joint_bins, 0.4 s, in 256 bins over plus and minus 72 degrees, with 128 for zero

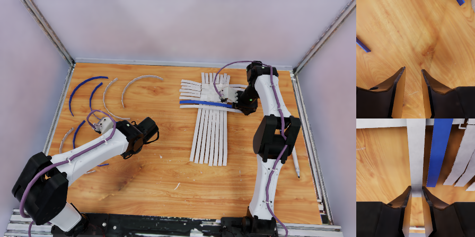R joints -3 143 128 -79 -8 -87, 464 -340 28, -6 14 -99, 99 -11 -8, 14. L joints -40 104 70 -63 -39 -101, 280 176 64, 31 55 -78, 86 -51 -2, 24. Camera 49 -48 855, 41 1 -91, 2 -100 0

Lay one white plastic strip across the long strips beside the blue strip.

128 128 128 128 128 128 0 140 116 117 130 143 118 71
